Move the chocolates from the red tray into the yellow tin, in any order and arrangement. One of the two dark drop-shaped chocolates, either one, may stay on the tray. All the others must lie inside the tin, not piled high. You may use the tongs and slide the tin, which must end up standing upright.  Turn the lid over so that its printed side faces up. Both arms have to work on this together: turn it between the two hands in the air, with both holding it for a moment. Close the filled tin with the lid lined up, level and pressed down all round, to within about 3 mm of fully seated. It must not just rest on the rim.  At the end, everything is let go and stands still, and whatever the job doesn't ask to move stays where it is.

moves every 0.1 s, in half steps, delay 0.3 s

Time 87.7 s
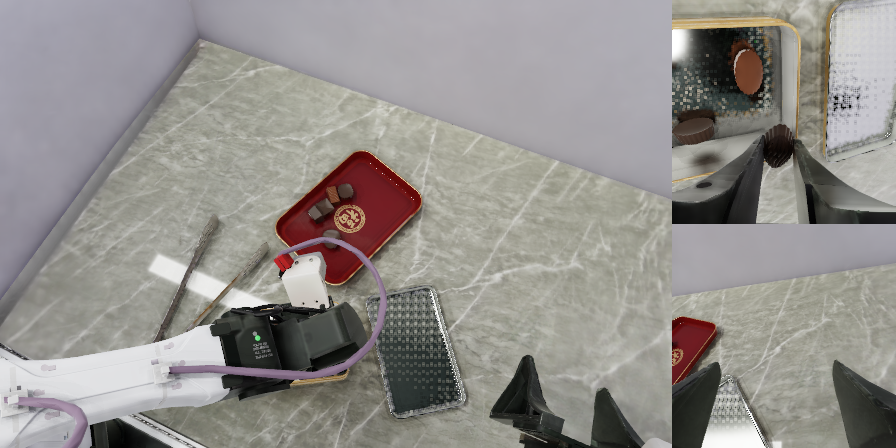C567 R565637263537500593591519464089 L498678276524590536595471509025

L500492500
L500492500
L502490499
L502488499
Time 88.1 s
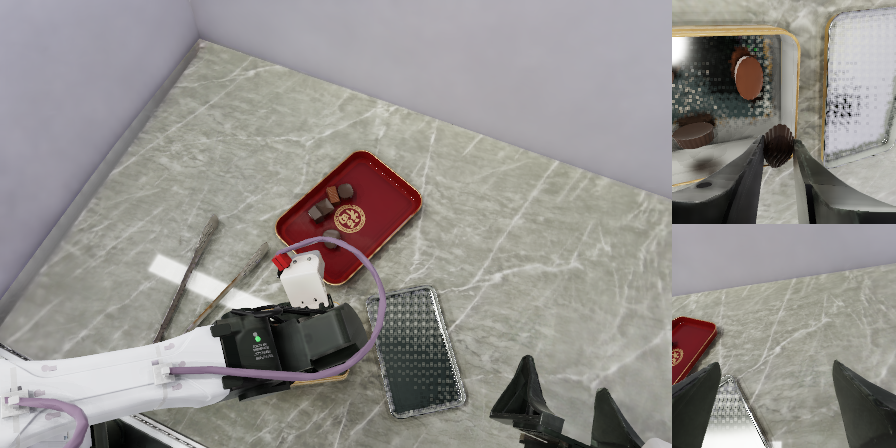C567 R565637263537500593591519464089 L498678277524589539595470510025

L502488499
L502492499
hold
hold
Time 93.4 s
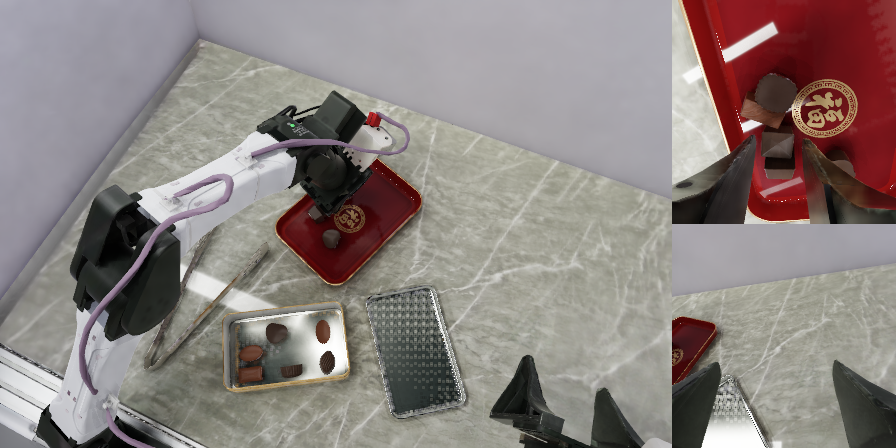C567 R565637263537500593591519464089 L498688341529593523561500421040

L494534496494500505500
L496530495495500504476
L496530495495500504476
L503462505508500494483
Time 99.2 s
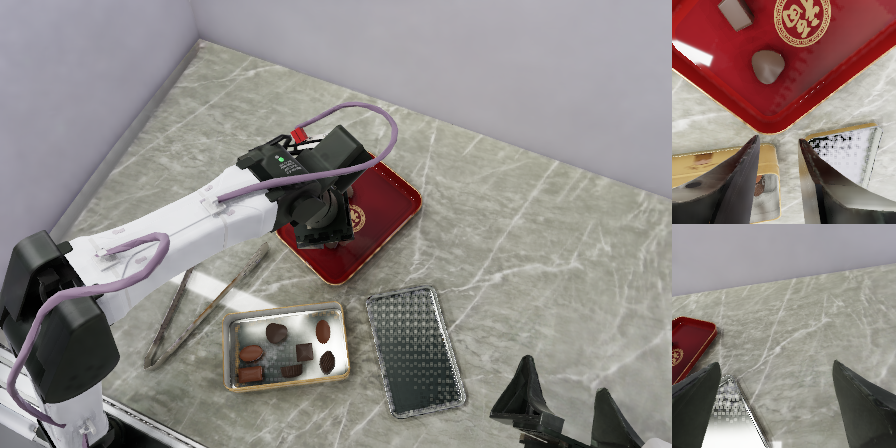C567 R565637263537500593591519464089 L498672320511595529597484516033

L448544564505434520500
L465556534498464521500
L471540509498484519500
L478516506500492515500
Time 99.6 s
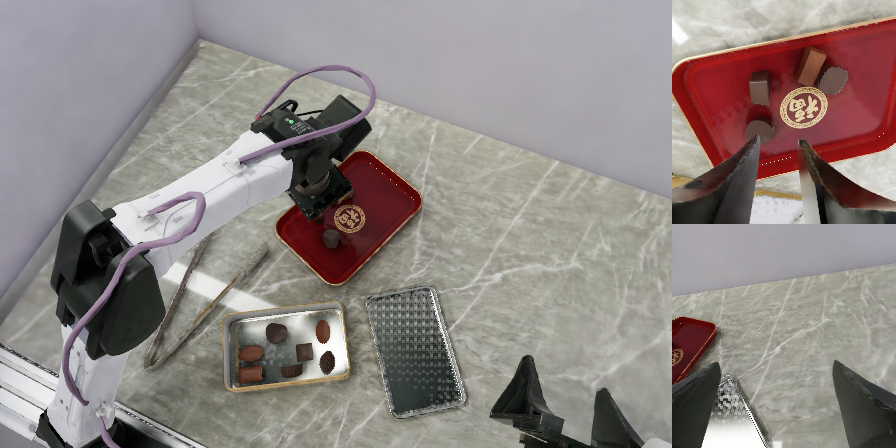C567 R565637263537500593591519464089 L494677336493595531578485561033

L478494506504494514500
L479486507505496511500
L479486507506496513500
L478486506506496513500
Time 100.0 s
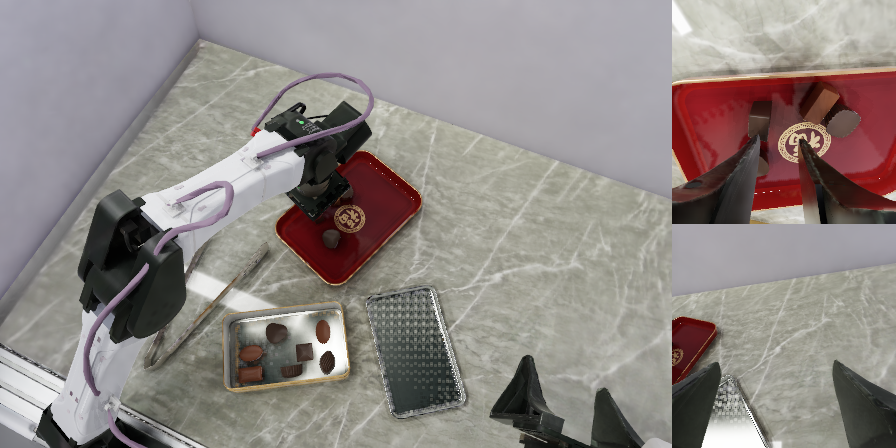C567 R565637263537500593591519464089 L493685338488595527572490569033

L480488505505496511500
L484494503502498510500
L489496501501500506500
L496498500
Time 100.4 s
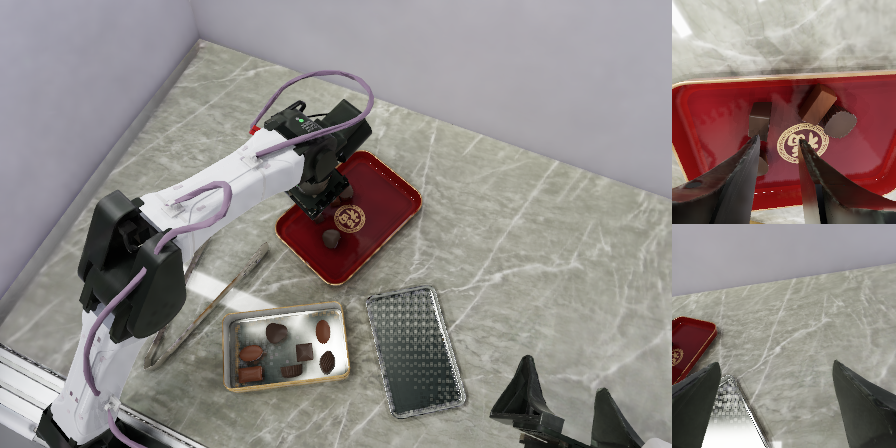C567 R565637263537500593591519464089 L492684339486595529571490570033

L497502499
L499504498
L499504498
L502504499
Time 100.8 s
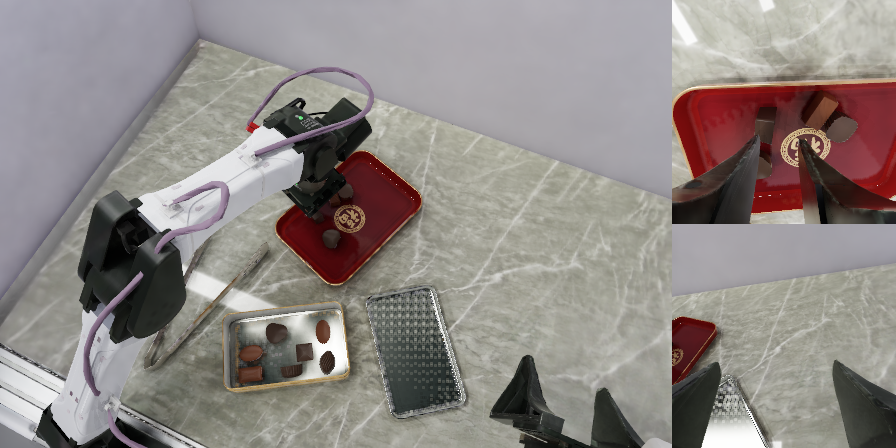C567 R565637263537500593591519464089 L490683340482594530571491570033

L502504499
hold
L502504499
L502504499
hold
L498524496495500503511
L497544493492500506511
L494554492490500507508
L494554492490500507500
L495542494492500506500
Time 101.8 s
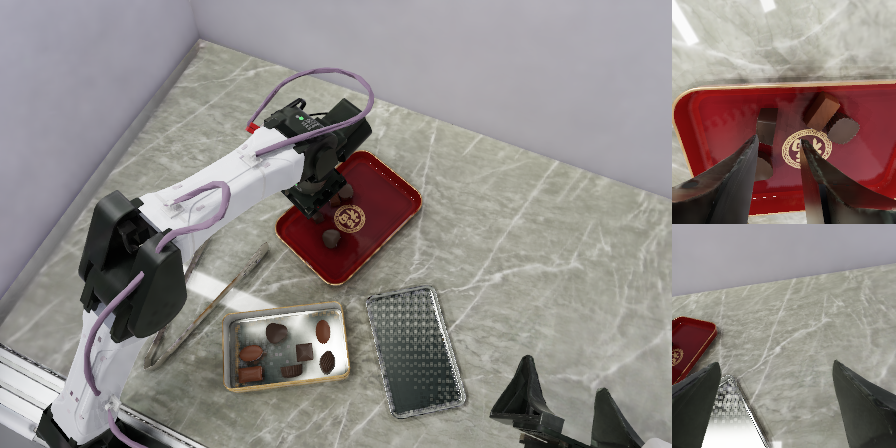C567 R565637263537500593591519464089 L490684339481594529571492570039

L495536494494500505500
L497532493494500505500
L497532493494500505500
L495532494494500505464
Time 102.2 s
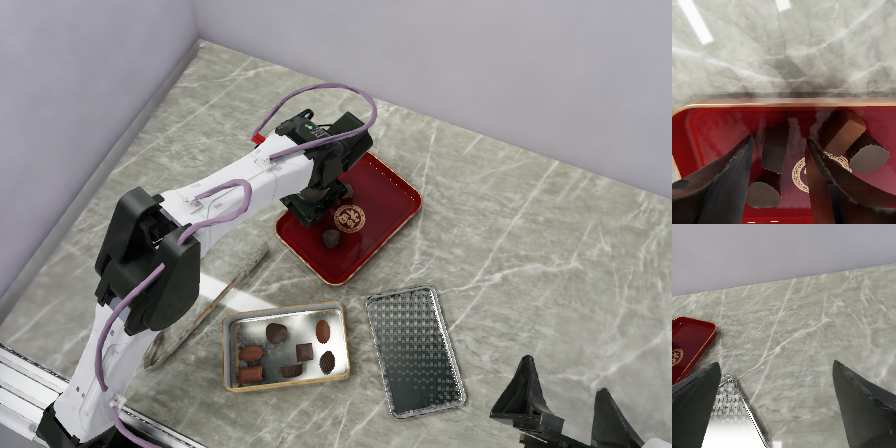C567 R565637263537500593591519464089 L489692338477594524571499570043

L497532493495500504464
L494530492494500505476
L492532488494500505493
L492532488494500505493
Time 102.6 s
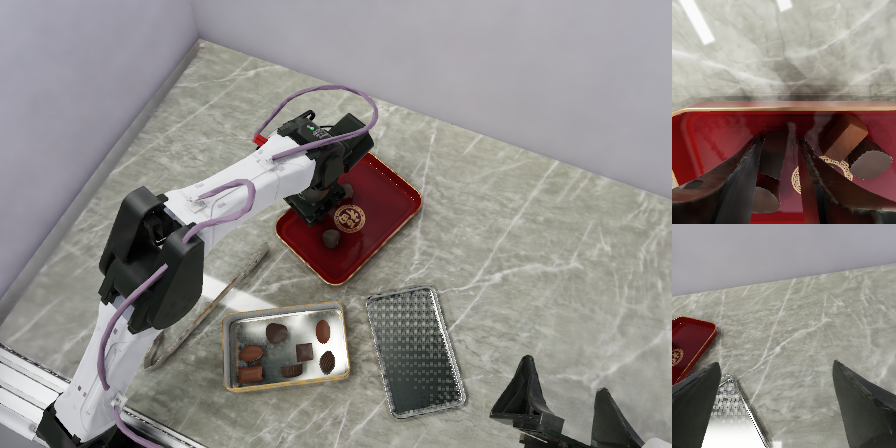C567 R565637263537500593591519464089 L489693339477594524571499570024

L492532488494500505493
L504464498504506494490
L517396508516512482490
L536362472516548473490
L554330435514584465490
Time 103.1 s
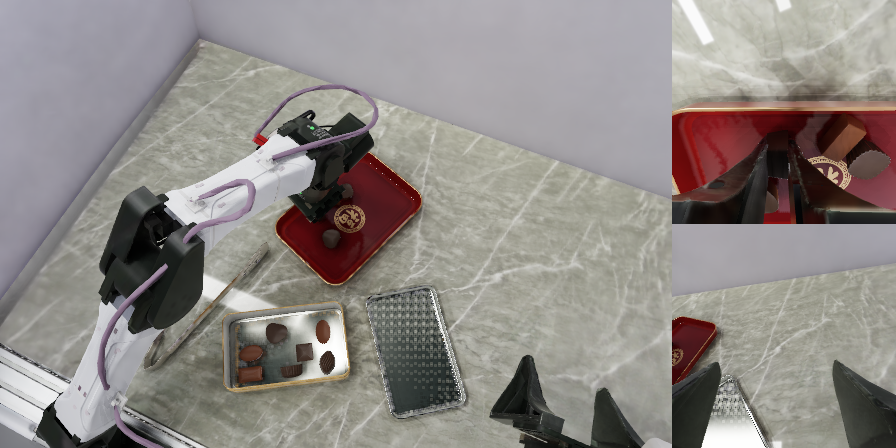C567 R565637263537500593591519464089 L489693339477594524571499570016

L557326410514610463490
L564340400514624463490
L550384393515628471490
L532420393516628477490
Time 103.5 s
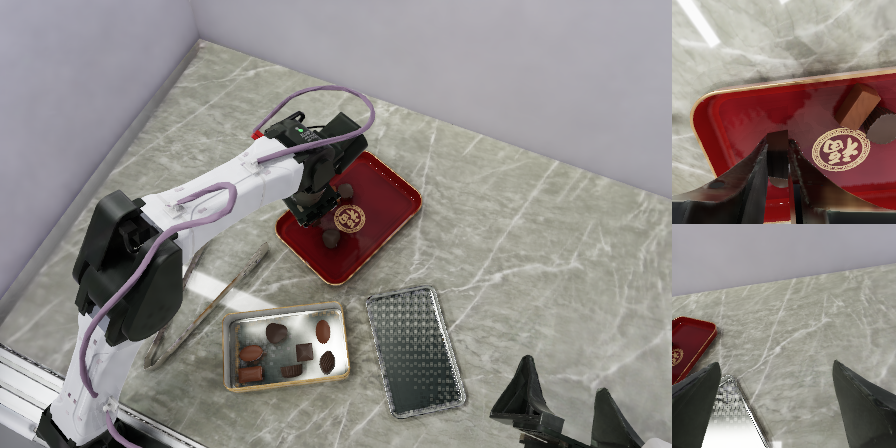C567 R565637263537500593591519464089 L489685333485595526583497556016

L520438396519628478490
L519432403523628474490
L520428409531626468490
L519430412535626466490
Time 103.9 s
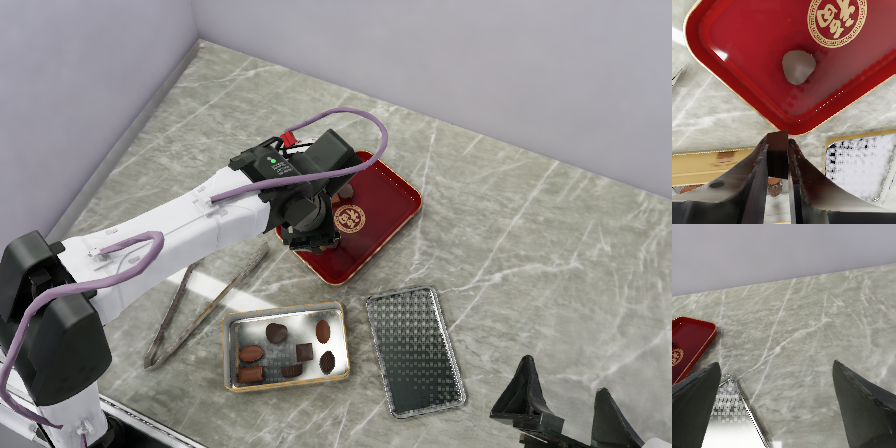C567 R565637263537500593591519464089 L491674314509596526599490502016

L515438414539624464490
L514446416542624463490
L511456420544622462490
L512462422543618460490
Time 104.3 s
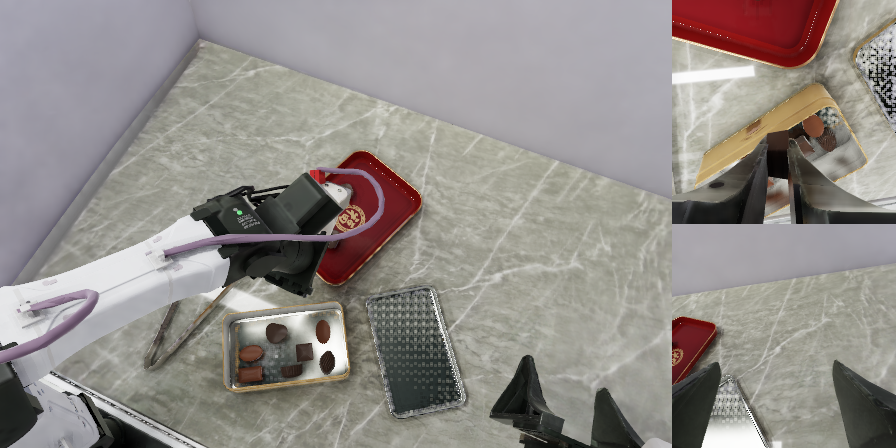C567 R565637263537500593591519464089 L488672298527594519584486448016

L514472430541608461490
L514480436536596463490
L510498456521568475490
L509512476509542487490
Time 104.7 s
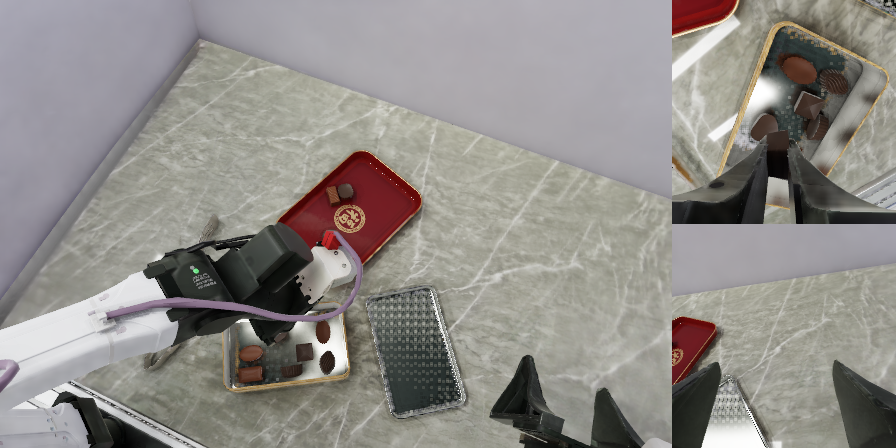C567 R565637263537500593591519464089 L483673284543590511544490411016

L518500492506524489490
L524490495504516485490
L527480496503512483490
L527476496502510481490
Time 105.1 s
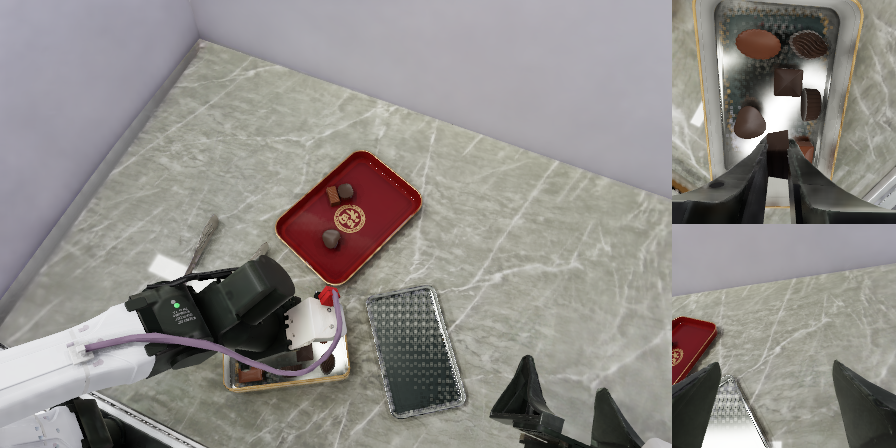C567 R565637263537500593591519464089 L479678277546589503516495401016

L527476496502508481490
L527476496502508481490
L522476496503508483490
L516478497503506488490
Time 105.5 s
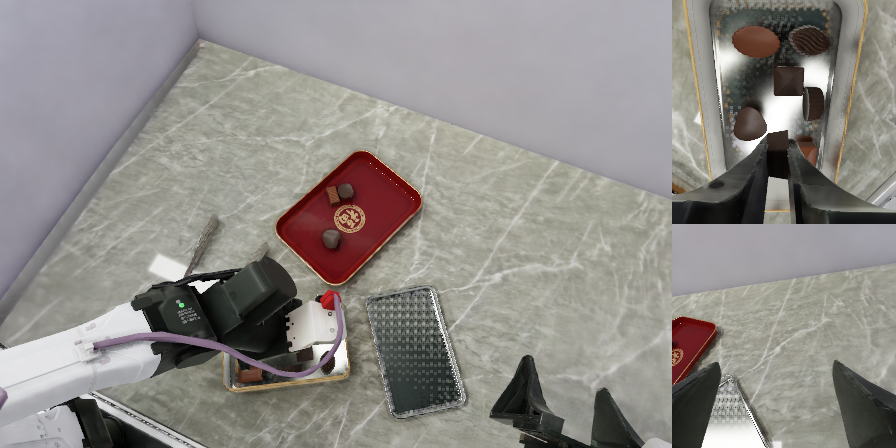C567 R565637263537500593591519464089 L479679277546589502514495401016

L512482497502504490490
L505488497502502495490
L502494499
hold
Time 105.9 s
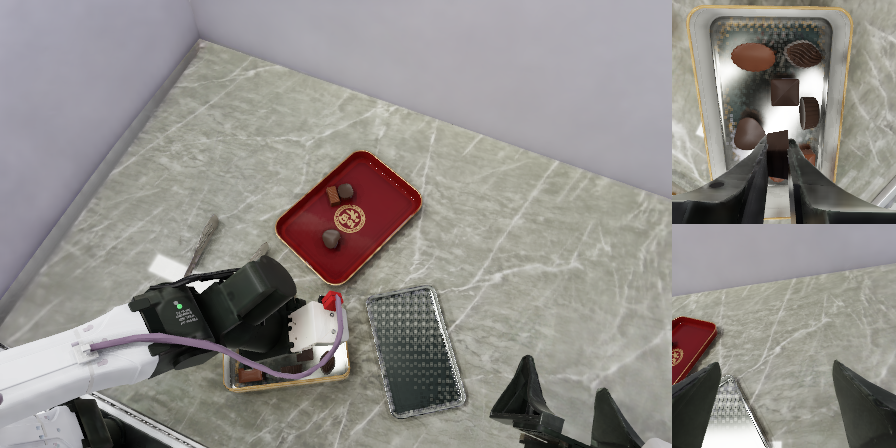C567 R565637263537500593591519464089 L481678276551586501511495401016

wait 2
L493526499495498509490
L489548496491498518490
L483574492486498526490
L477592489480498533490
L477584489481498531490
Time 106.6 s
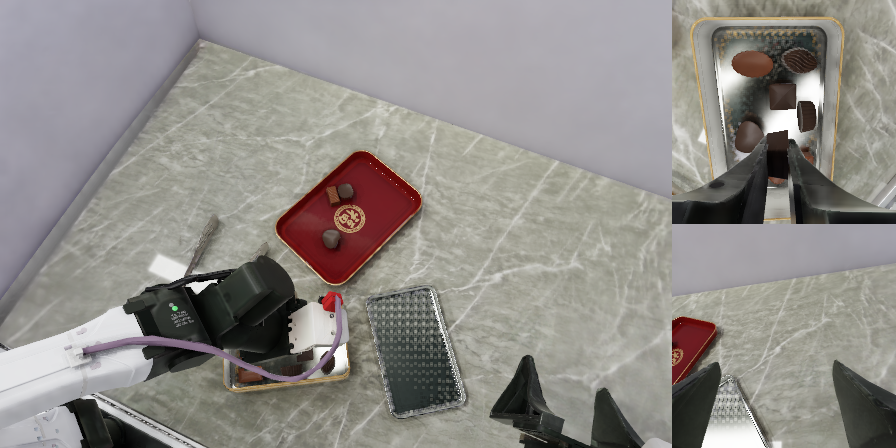C567 R565637263537500593591519464089 L482677276553585501510495401016

L478570490485498525490
L481550493489498518490
L484540494492498515490
L489528496494498511514
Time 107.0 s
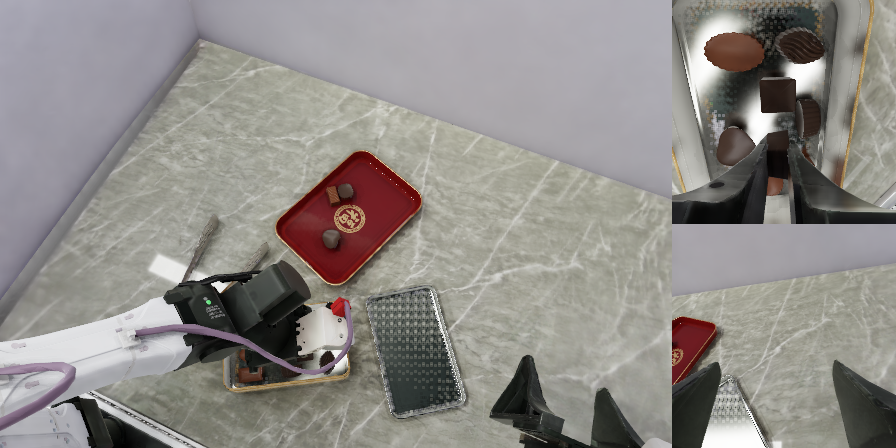C567 R565637263537500593591519464089 L480688274541591494511489401016

L492518497495498509508
L506460508509498487506
L521404517521498468500
L535350548531494462500
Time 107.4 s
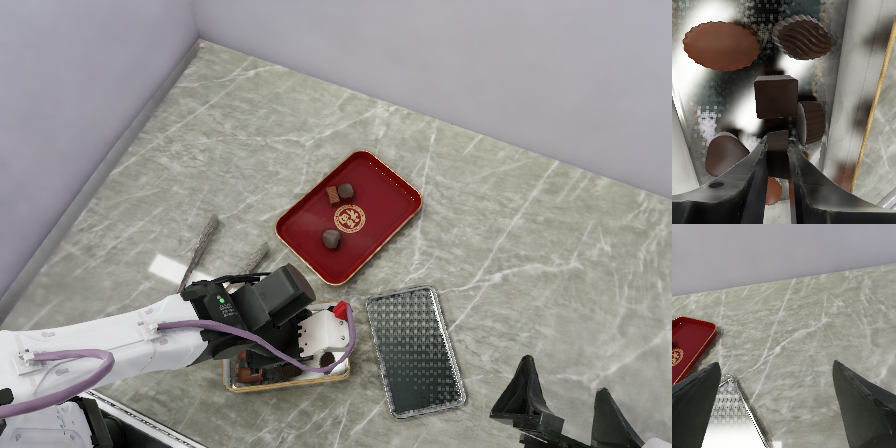C567 R565637263537500593591519464089 L479692274536593491511486402021

L543318575535490462500
L558362616524484489504
L567416650512478512500
L565474673502474528509
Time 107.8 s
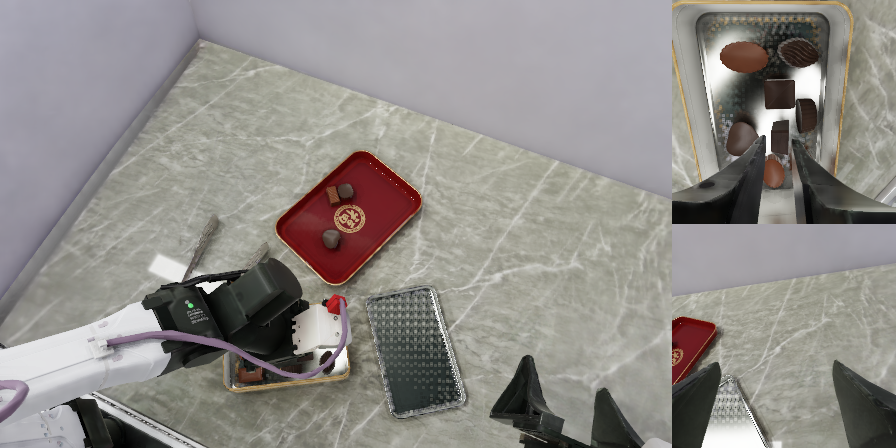C567 R565637263537500593591519464089 L483677276551586500509495401023

L554512678495474533507
L535528676495474533511
L527528677497476528507
L512546673499476527506
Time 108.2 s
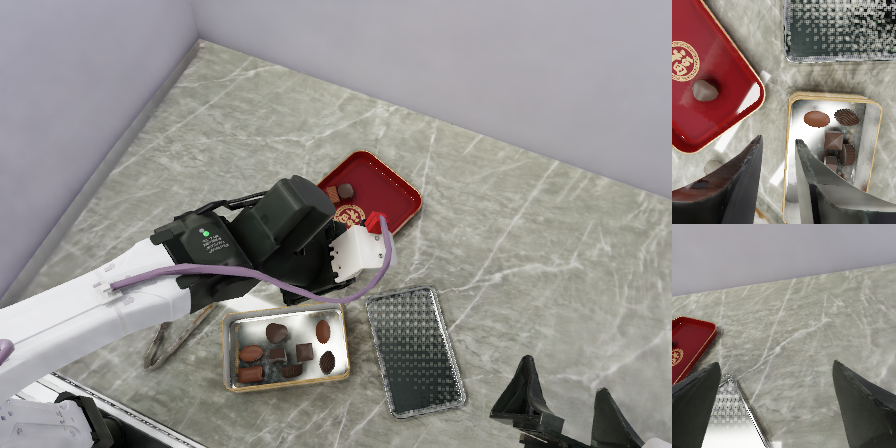C567 R565637263537500593591519464089 L499659299556582512517503402030

L496568667497476526500
L476594648493476528500
L467604632492478526500
L472610583490484522500
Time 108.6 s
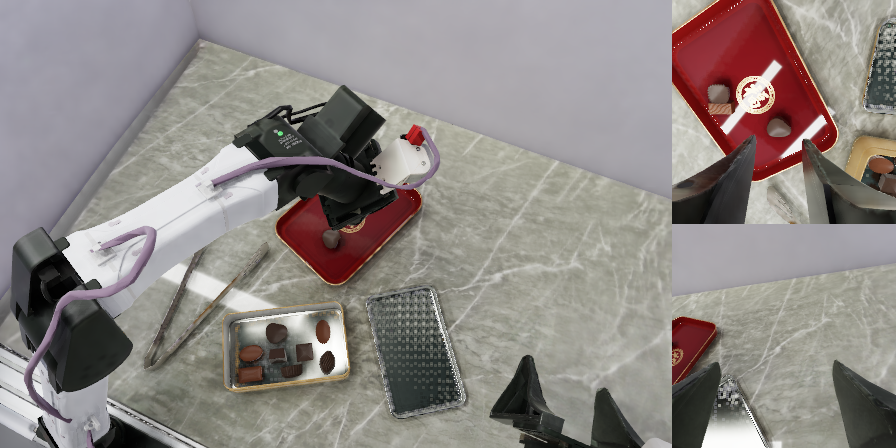C567 R565637263537500593591519464089 L509661328548586519528505404040

L483610543486490517500
L486580509489496514500
L489544505493496510500
L490518502496496506500
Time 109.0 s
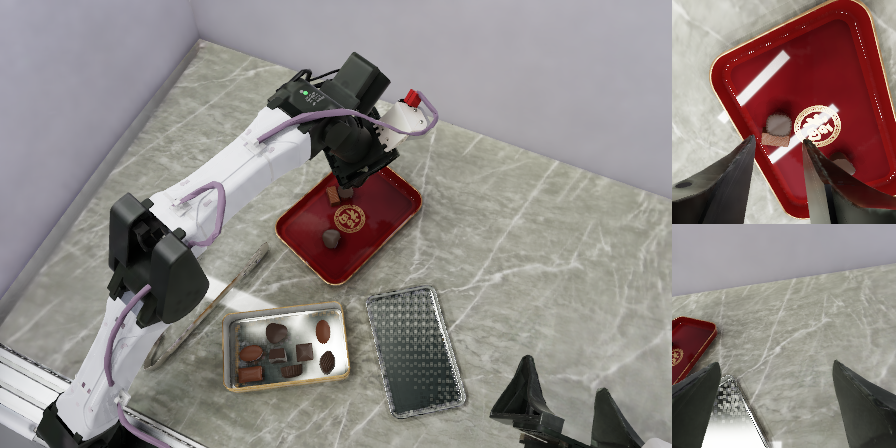C567 R565637263537500593591519464089 L509675348540589521536505407040

L489512505498496505500
L489512505498496505500
L490514502498496505500
L492516502498498505500
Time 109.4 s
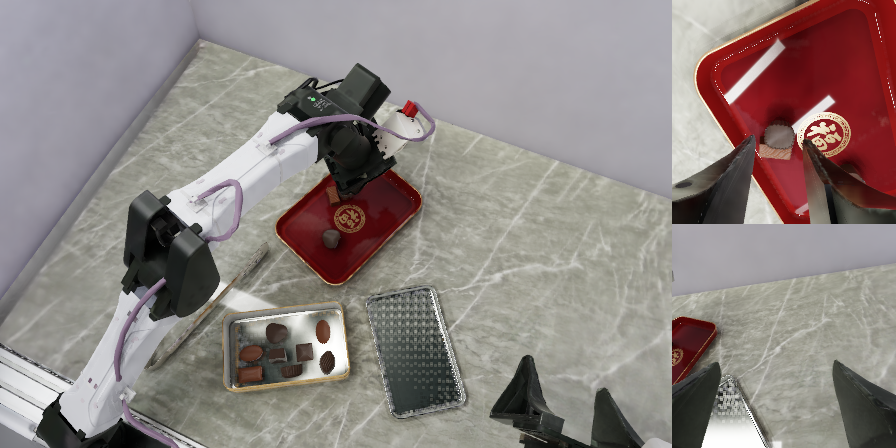C567 R565637263537500593591519464089 L509681348538591518537503407040

L492516502498498505500
L492514502
L494508501
L496500502
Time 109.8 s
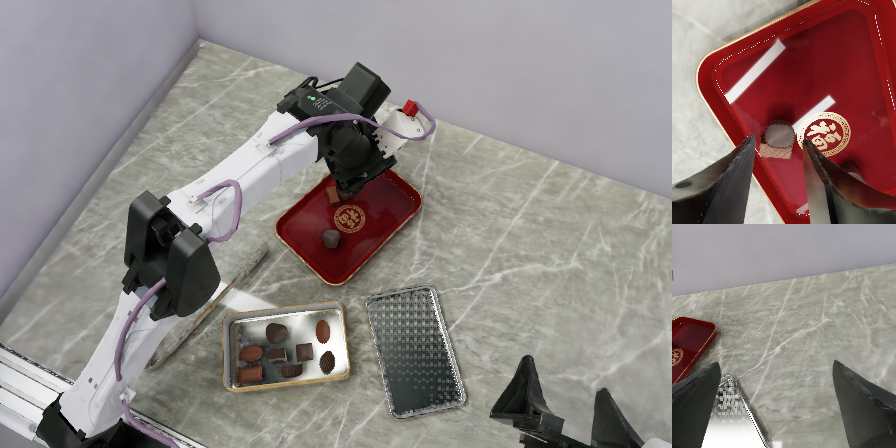C567 R565637263537500593591519464089 L509681348537591518537503407040

L497498503
hold
hold
hold
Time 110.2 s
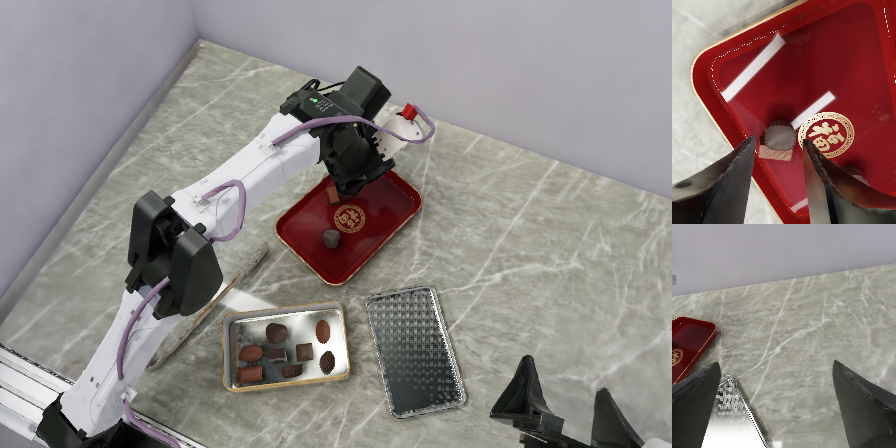C567 R565637263537500593591519464089 L508683348535592517537503407040

hold
L497516499496498502492
L497536497494498505492
L496548495492500506494
L493556494490500507500
L492552493490500507500
L493544494492500506500
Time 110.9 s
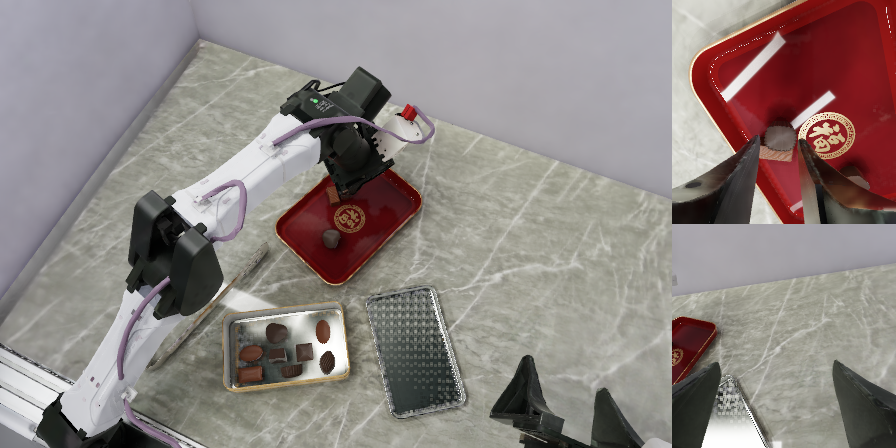C567 R565637263537500593591519464089 L508685348535592517537503407033

L493542494492500506500
L493542494492500506500
L493532494494498505483
L493532494494498505483
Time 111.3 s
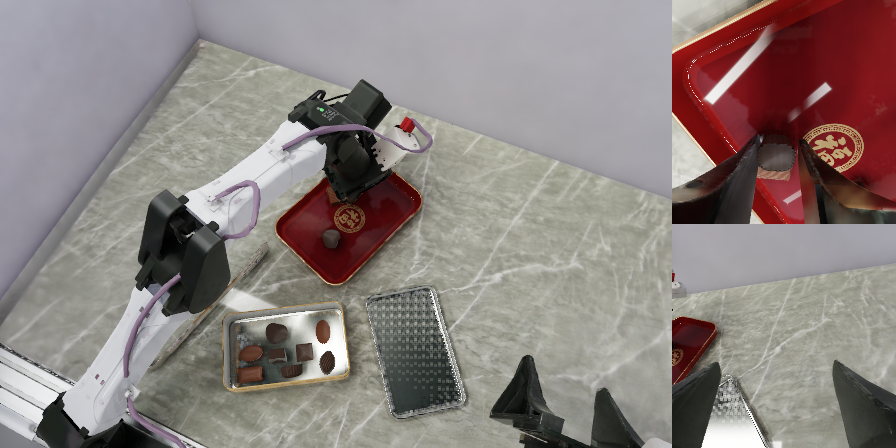C567 R565637263537500593591519464089 L507692347532594513537501407033

L493532494495500504488
L493532494495500504490
L493532494495500504490
L493532494494498505490
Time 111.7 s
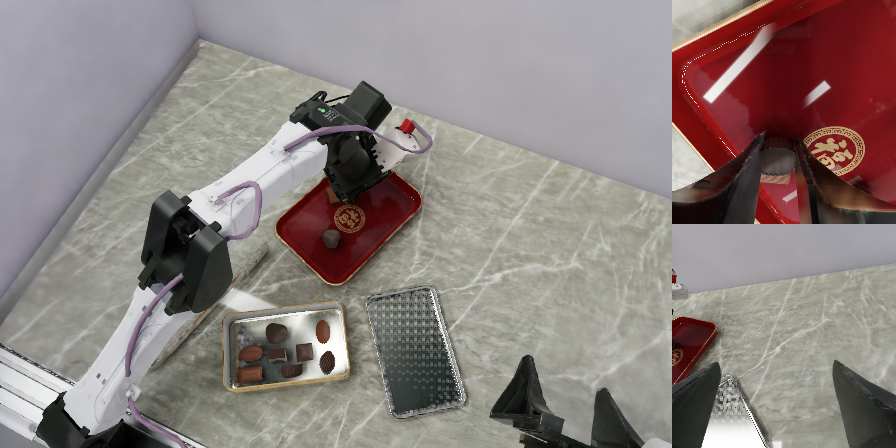C567 R565637263537500593591519464089 L507692347531594513537500407027

L500460504506498495490
L506386517520498486490
L503348483518466483490
L501310449515436480490
L489298404512410479490
L489300386515398475490
L474346362513394476490
L456390362510392478490
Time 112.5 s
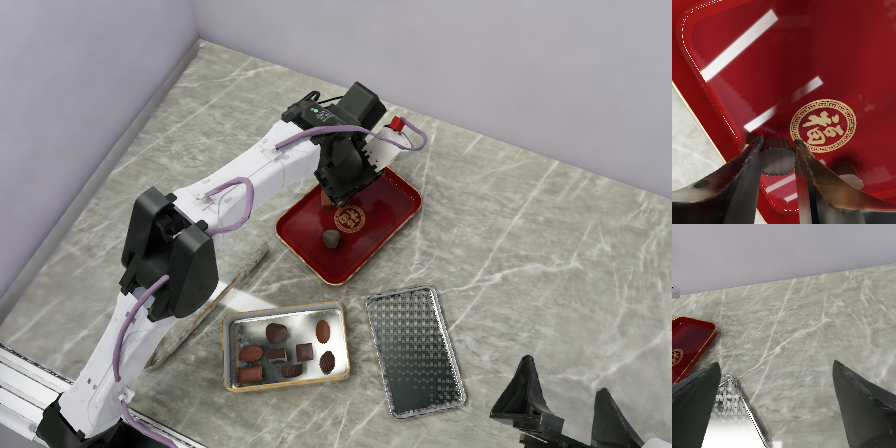C567 R565637263537500593591519464089 L502683341525595519556501417027

L430430369510392480490
L419444379516392477490
L407460389523394474490
L402468398529398471490
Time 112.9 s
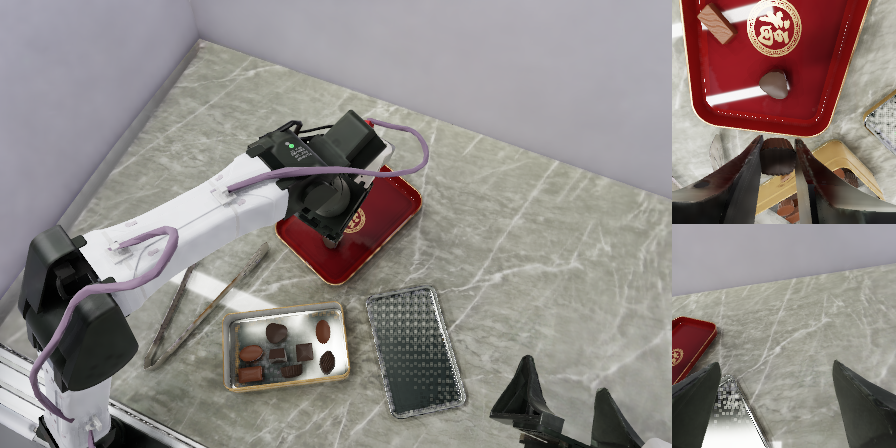C567 R565637263537500593591519464089 L496669318517595528584501445027

L406488416529414473490
L414506429527426478490
L436524457517452494490
L455536475506472508490
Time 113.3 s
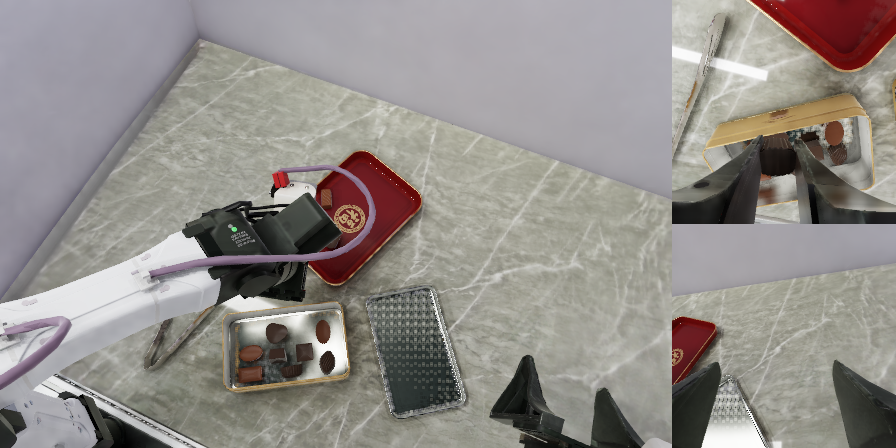C567 R565637263537500593591519464089 L478670297503593536599502488027

L480518496505486506490
L492504502506492504490
L497492503508494498490
L501484506510496498490
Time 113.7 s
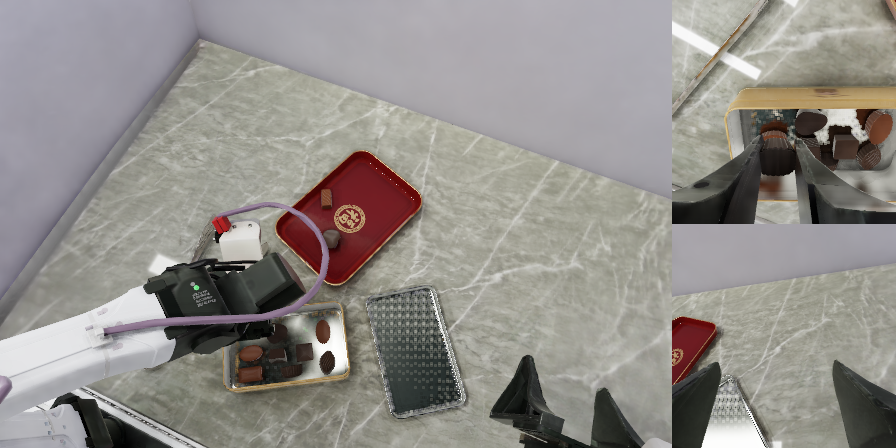C567 R565637263537500593591519464089 L467677288493592539599503510027

L501484506508498498490
L501484506508498498490
L501484506508498498490
L502486504505500497490
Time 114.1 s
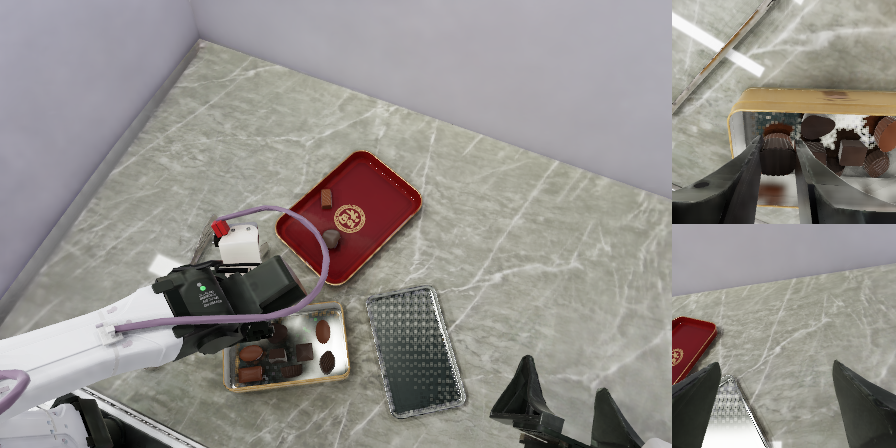C567 R565637263537500593591519464089 L466678287491592538599505512027

L502486504
L501488502
L501490502
L501494502
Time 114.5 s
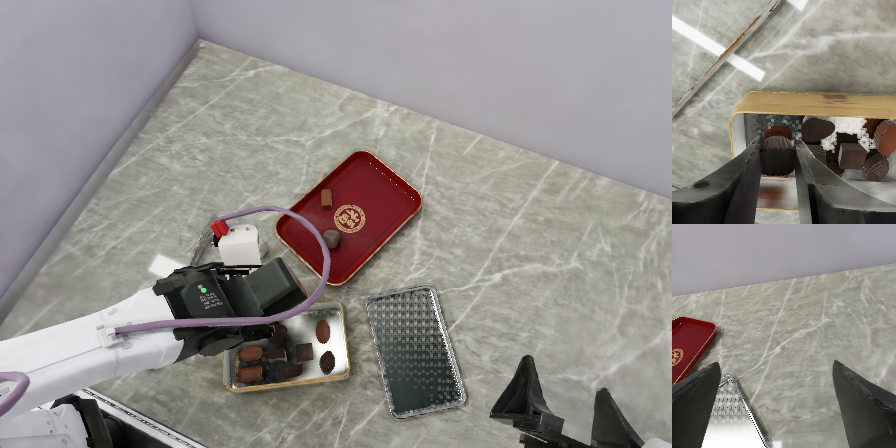C567 R565637263537500593591519464089 L466678288490591541599505513027

hold
hold
hold
L497522497495500509490
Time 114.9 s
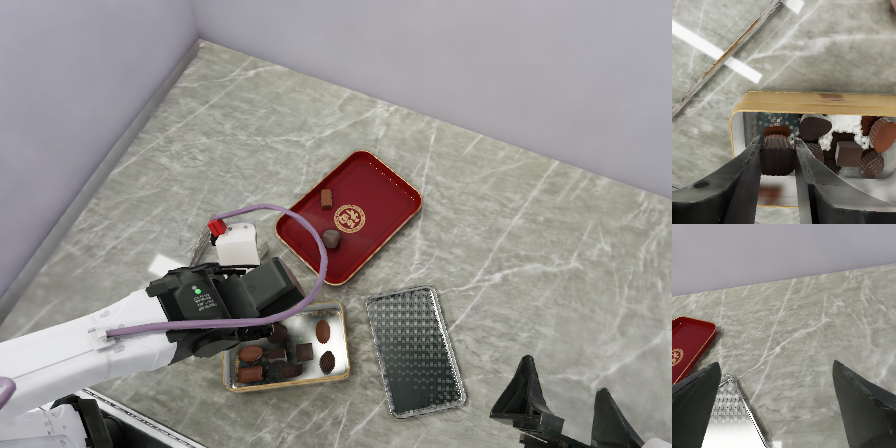C567 R565637263537500593591519464089 L466677288492591542599503513027

L493544494491500518490
L487568491484500527490
L479584488480500533490
L479576488481500531490
L482562489485500525490
L488544492491500518490
L490536493491500513490
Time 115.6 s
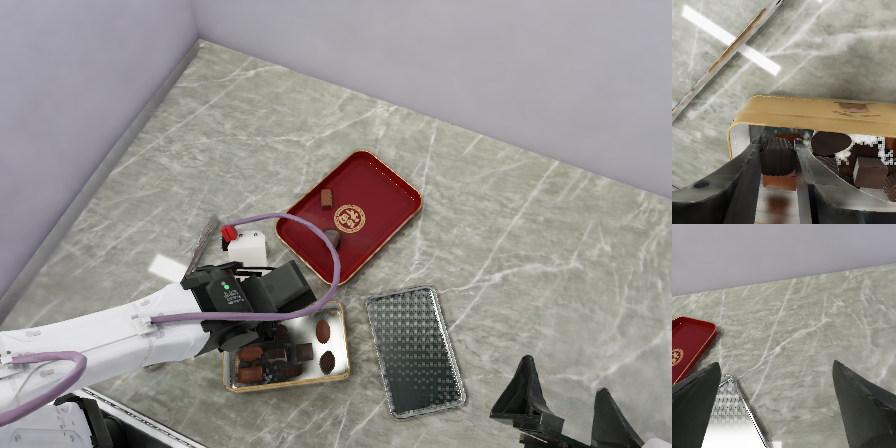C567 R565637263537500593591519464089 L464685287481592535598516512027

L496522495495500509514
L499516498496500506507
L514464507508500485505
L526418514520500467500
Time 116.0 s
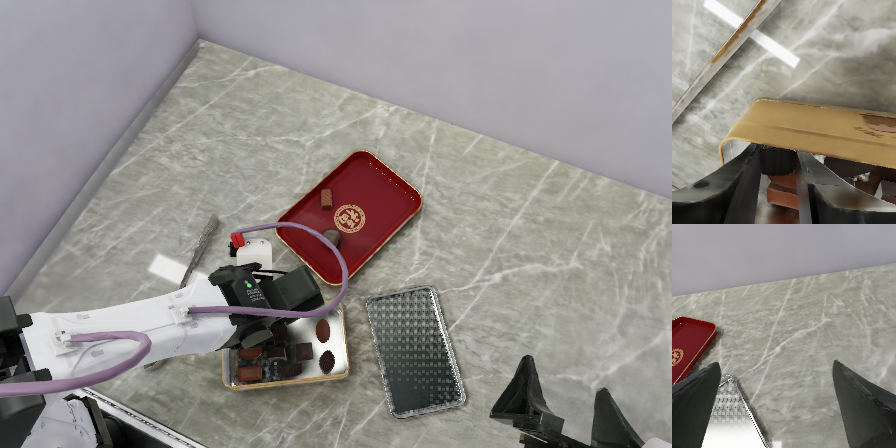C567 R565637263537500593591519464089 L462691286473591531596524511028

L546364532525500453500
L559332547526500446500
L583370578510498465500
L593426600495498485500
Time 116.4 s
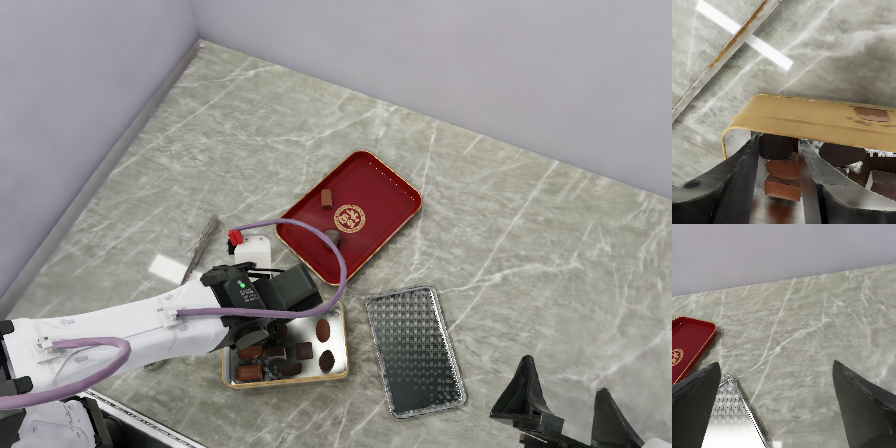C567 R565637263537500593591519464089 L464685287481592535598516512034

L596482621485496500500
L593518629478498506500
L579532633479498503500
L571534639482496499500
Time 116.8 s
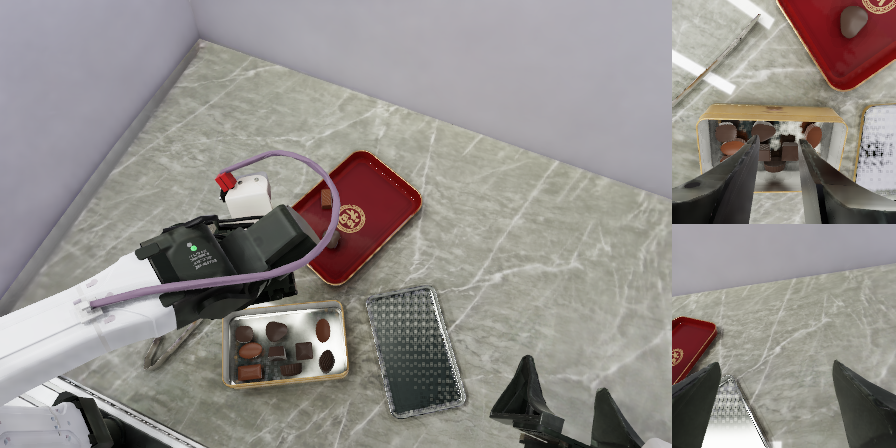C567 R565637263537500593591519464089 L479661302500588547598491516034

L555550638484496499500
L544568634484496499500
L525590616482496499500
L512600602484498499500
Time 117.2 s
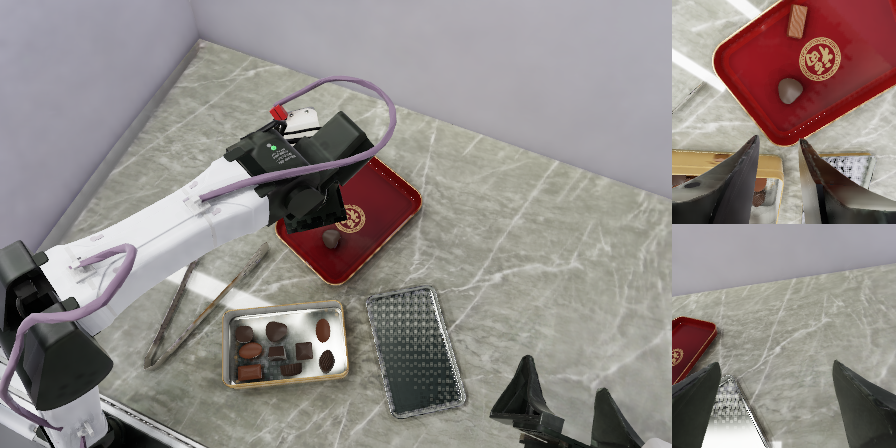C567 R565637263537500593591519464089 L494662327498590544597491522034

L503604563484498503500
L503600534487498506500
L506572508489500505500
L506548499492502502500
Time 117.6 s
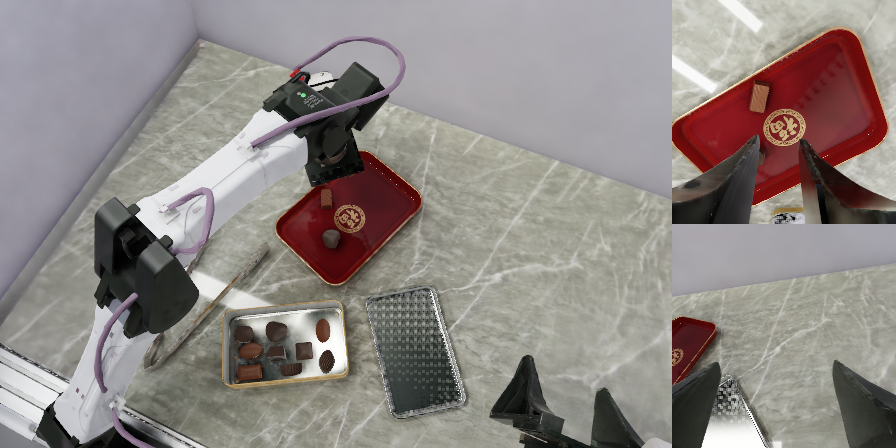C567 R565637263537500593591519464089 L498672348497591542596490528034

L506526499
L506518499
L508518498
L508518498
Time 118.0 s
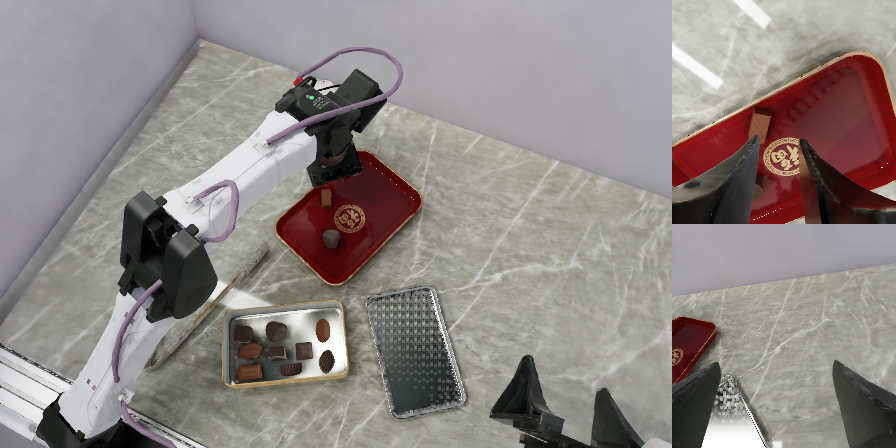C567 R565637263537500593591519464089 L498681351494592538595494530034

L508518498
L506518499
L506516499
L507508501
L505502502
hold
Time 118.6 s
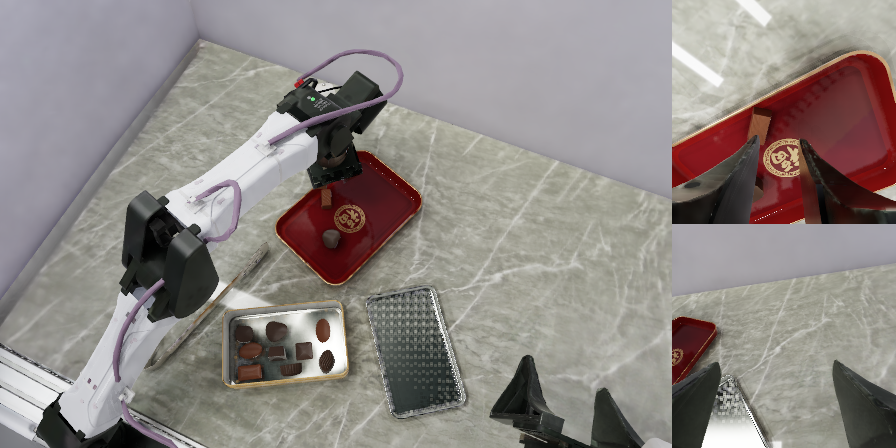C567 R565637263537500593591519464089 L498682350494593537595494529034

hold
hold
hold
hold
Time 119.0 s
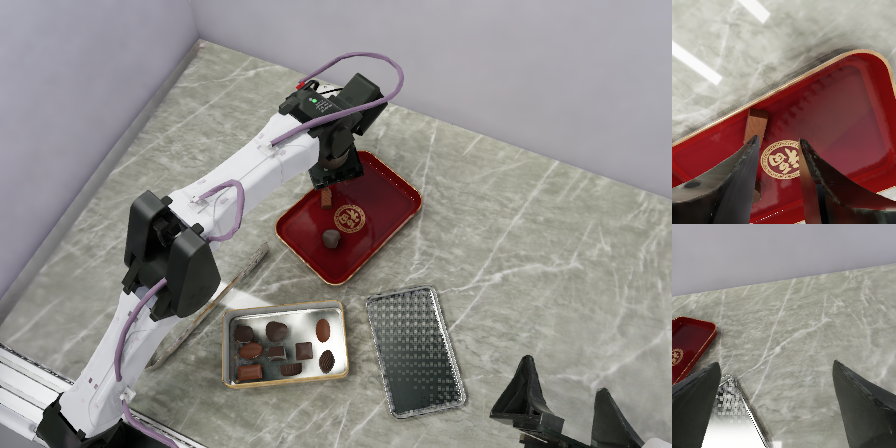C567 R565637263537500593591519464089 L499683350495593537596494529034

L500480504507518497500
L502464510513534494500
L489482494506536499495
L478478486504530500495
L481466493505518497500
L487462501507510497500
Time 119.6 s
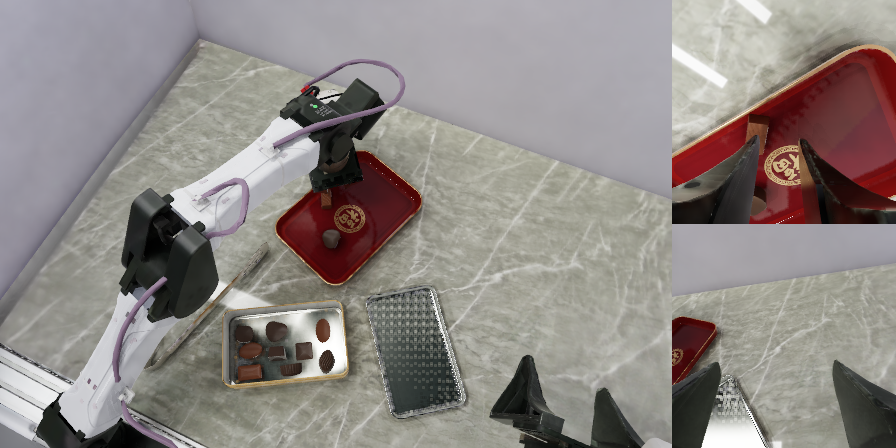C567 R565637263537500593591519464089 L499687349497593536598496521033

L495458509508504494500
L493460508506500495500
L491460504505498496500
L491462504505498496500
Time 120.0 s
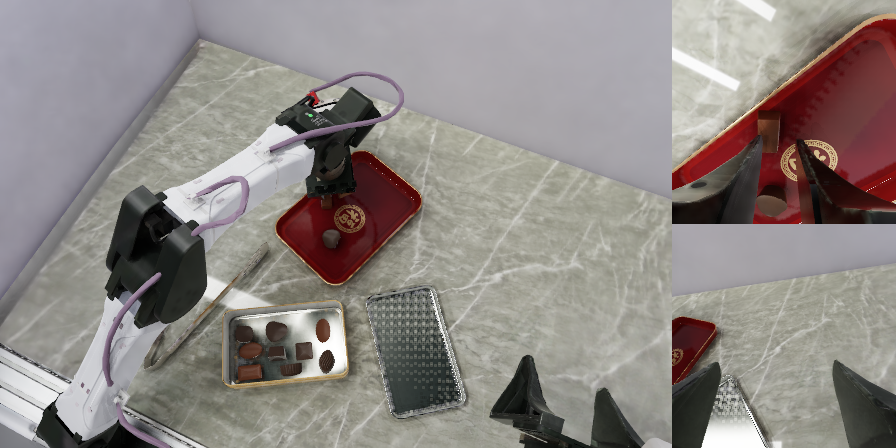C567 R565637263537500593591519464089 L497688347499593536599497510029

L490464502505498496500
L492472502
L496486502
hold
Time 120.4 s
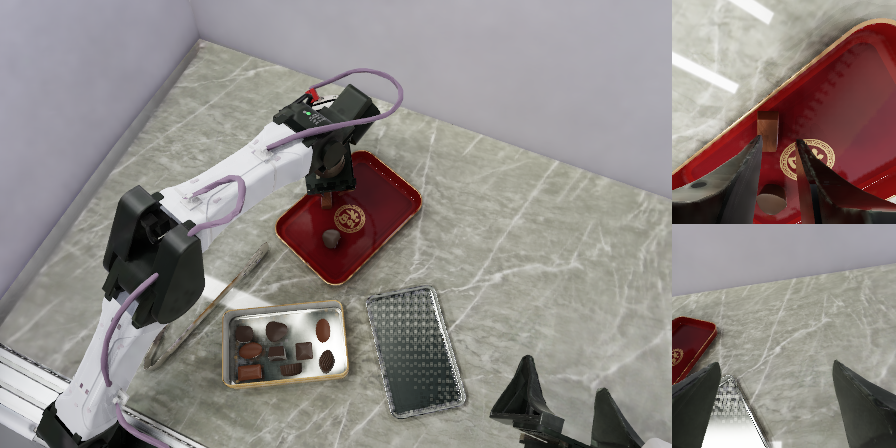C567 R565637263537500593591519464089 L497686348500593537599496510029

L502512499
L501512497
L501512497
L502512499
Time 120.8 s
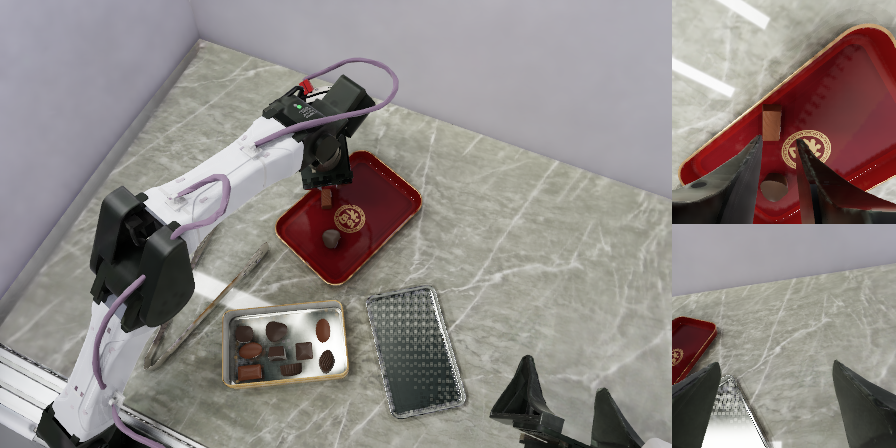C567 R565637263537500593591519464089 L496682348502592539599494510029

L502512499
L502512499
L502512499
L502512499
L502512499
L498530496495500504500
L497550495492500506500
L495560494491500509500
L494558492491500509500
L494548492492500506500
L495540494494500505500
L495540494494500505500
